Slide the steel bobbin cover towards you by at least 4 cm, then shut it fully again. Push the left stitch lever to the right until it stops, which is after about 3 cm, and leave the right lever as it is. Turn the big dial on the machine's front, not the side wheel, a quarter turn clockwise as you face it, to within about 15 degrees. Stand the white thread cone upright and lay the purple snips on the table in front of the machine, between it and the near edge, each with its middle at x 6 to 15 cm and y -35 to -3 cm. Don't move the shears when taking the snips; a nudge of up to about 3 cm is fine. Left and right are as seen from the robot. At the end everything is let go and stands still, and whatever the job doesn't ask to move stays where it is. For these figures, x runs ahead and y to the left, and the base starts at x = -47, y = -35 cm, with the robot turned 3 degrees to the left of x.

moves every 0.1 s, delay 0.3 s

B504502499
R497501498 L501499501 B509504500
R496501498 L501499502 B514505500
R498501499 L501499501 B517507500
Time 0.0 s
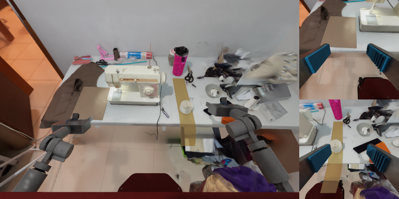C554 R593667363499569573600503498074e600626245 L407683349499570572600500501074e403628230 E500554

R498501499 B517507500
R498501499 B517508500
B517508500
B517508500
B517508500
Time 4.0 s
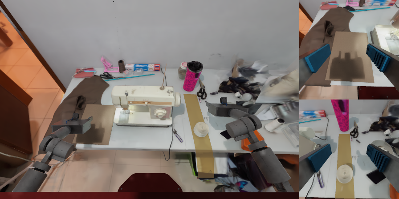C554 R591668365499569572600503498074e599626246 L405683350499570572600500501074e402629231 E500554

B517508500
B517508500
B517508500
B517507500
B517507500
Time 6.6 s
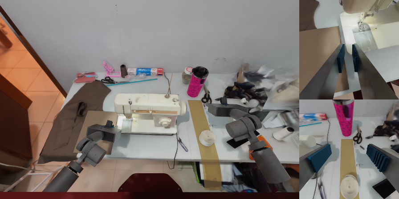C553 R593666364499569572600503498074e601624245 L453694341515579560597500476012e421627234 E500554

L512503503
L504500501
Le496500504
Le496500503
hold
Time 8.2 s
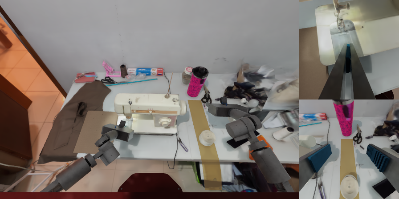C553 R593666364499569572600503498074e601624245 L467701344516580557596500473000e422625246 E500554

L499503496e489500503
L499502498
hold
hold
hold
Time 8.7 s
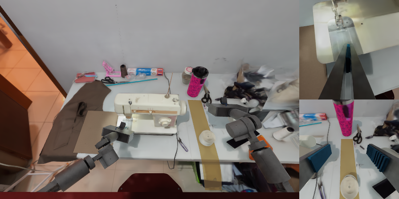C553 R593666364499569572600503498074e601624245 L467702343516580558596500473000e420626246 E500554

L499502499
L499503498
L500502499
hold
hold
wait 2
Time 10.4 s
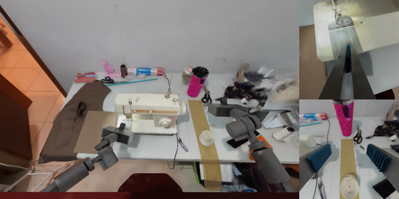C553 R593666364499569572600503498074e601624245 L467702341517580558596500473000e419626244 E500554

L499501482
L500501487
L499501491
L499500496
hold
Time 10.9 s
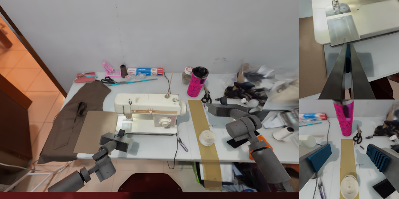C553 R593666364499569572600503498074e601624245 L466703331516580557596500473000e416627238 E500554

hold
hold
L500494508501499499500
L501488515
L501490524
L501495531
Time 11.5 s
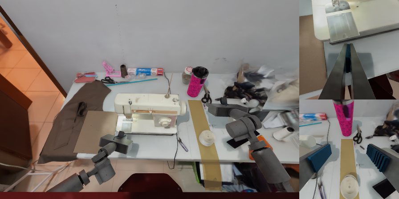C553 R593666364499569572600503498074e601624245 L466703330516580557596500473000e415627237 E500554

L502498529
L502499525
L501502513
L500504504
L500507498e495499504
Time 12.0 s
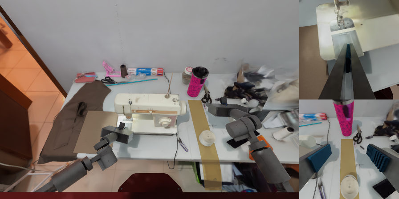C553 R593666364499569572600503498074e601624245 L467701342516580558597499474000e417626247 E500554

L500506497e494499504
L499504497
L500504496
L500503496
L500503495
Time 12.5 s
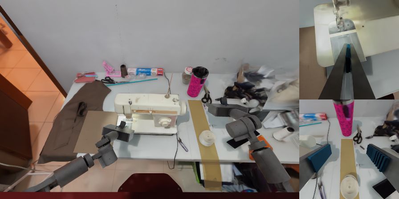C553 R593666364499569572600503498074e601624245 L467702344517579559596499474000e416625250 E500554

L499503494
L499503493
L500502491
L500502491
L499503494e495500500
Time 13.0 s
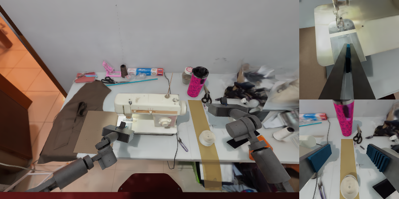C553 R593666364499569572600503498074e601624245 L467702344517579560596500473000e416625249 E500554

L499502497e495499503
L500502498
L500502497
L500502498
L500502498
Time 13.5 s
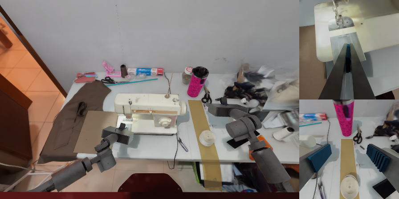C553 R593666364499569572600503498074e601624245 L467702342517578560596499474000e415626248 E500554

L499502497
L499502497
L500503496
L500503494
L499502491
L499502488
L499502488
L500502488
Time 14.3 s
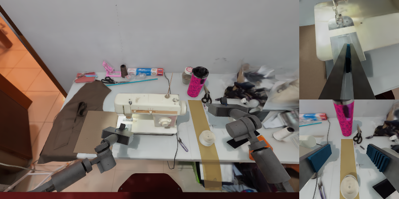C553 R593666364499569572600503498074e601624245 L467702341517578560597499474000e414626247 E500554

L500503489
L499503490
L499502492
L499502493
L500502495
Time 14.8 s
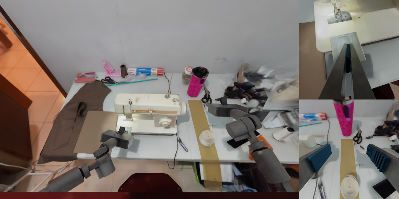C553 R593666364499569572600503498074e601624245 L467702336517578560596500473000e413627243 E500554

L500502497
L500502498
L500502497
L500502497
L499502498
L499502498
L500502498
L500501499
L500499500
L500499504
L500500507
L500500510
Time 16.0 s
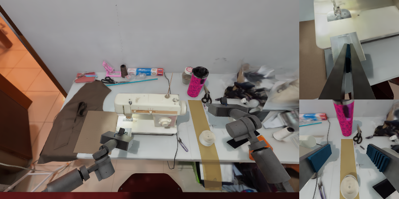C553 R593666364499569572600503498074e601624245 L467702334517579559596499474000e413627242 E500554

L500500510
L500500508
L500500506
L500501503
hold
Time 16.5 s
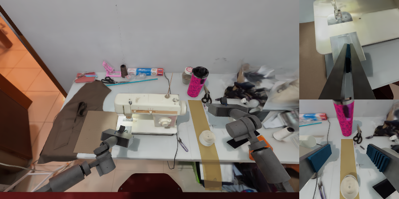C553 R593666364499569572600503498074e601624245 L467702338517579559596499474000e414626245 E500554

hold
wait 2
L500499501
L500499502
L500500502
L500500502
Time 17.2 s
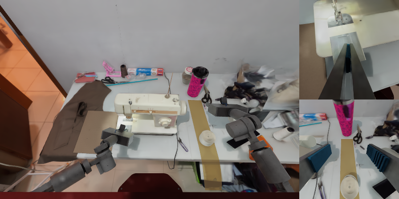C553 R593666364499569572600503498074e601624245 L467702339517579559596499474000e414626247 E500554

L500500503
L500500503
L500500503
L499500503
hold
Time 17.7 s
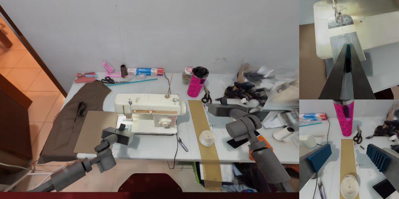C553 R593666364499569572600503498074e601624245 L467702341517579558596499474000e414626248 E500554

L500500502
L500500503
L500500503
L500500503
L500500503
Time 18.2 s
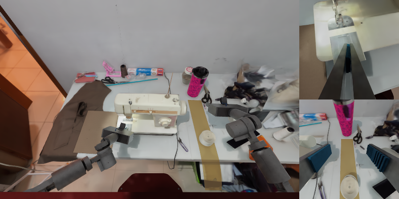C553 R593666364499569572600503498074e601624245 L467702342517579558596499474000e414625249 E500554

L500500502
L500501502
L500501503
L499500503e496498506
L499500503e496498507
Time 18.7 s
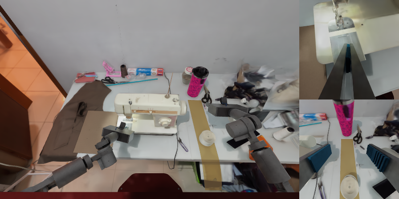C553 R593666364499569572600503498074e601624245 L467702343517579558596499474000e415625250 E500554

L500500503
L500500503
L500500503
L500500503
hold
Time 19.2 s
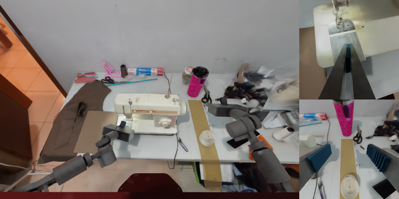C553 R593666364499569572600503498074e601624245 L467702345517579558596499473000e414624253 E500554

L500500501
L500501502
L500501503
L500500503
L500500502
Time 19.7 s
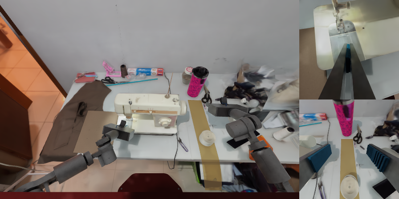C553 R593666364499569572600503498074e601624245 L467702346517579558596499473000e415624254 E500554

L500500502
L499500503
L499500503
hold
hold
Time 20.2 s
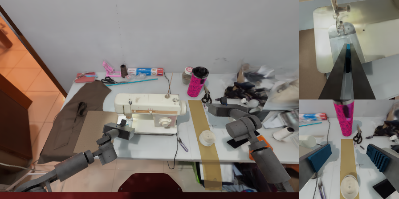C553 R593666364499569572600503498074e601624245 L468702347517579558596499473000e415624255 E500554

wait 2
L500492498
L500483497
L501476492502500500514
L502473487503500499506
L507465486512501496500
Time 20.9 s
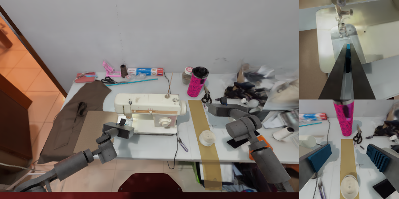C553 R593666364499569572600503498074e601624245 L467700348516580558597499474000e414624254 E500554

L512458487521502494500
L514459487525503493517
L515458490526503493517
L518460497522502495509
L522462503519501495500
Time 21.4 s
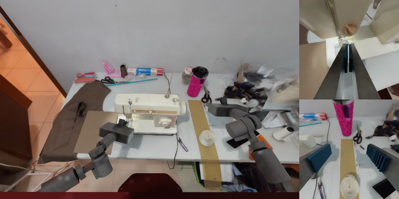C553 R593666364499569572600503498074e601624245 L471681342522563575596499472008e410627240 E500554

L519471507515501496500
L515480507511501498500
L507490504505500499500
L502496502
hold
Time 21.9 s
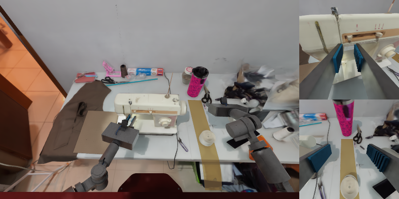C553 R593666364499569572600503498074e601624245 L480663343529531591596499470023e414628227 E500554

hold
hold
L502499505
L504498510
L508498507
L512499502
